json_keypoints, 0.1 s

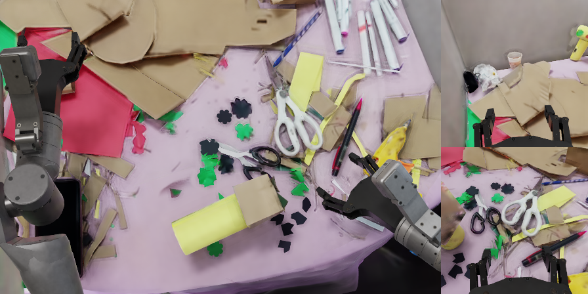R 289 -182 80, 73 45 -52, 54 -84 2, 72. L 570 218 204, 95 -15 -27, -16 -99 0, 72. Camera 172 45 1039, 21 -5 -98, -22 -97 0
{"right": {"points": [201.5, -236.6, 142.7, 263.8, -143.5, 79.5, 313.4, -221.5, 81.0]}, "left": {"points": [455.7, 236.7, 237.1, 562.4, 172.7, 204.6, 577.0, 263.9, 204.2]}}

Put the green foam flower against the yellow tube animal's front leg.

{"right": {"points": [140.3, -232.5, 140.8, 188.6, -133.7, 74.1, 247.3, -205.1, 74.9]}}
